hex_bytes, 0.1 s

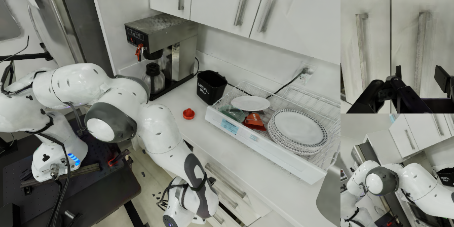R 206 845 345, 60 51 62, 36 -86 36, 51. Camera 754, 0 71 71, 100 0 0

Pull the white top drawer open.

7F87F18217EF80080B666
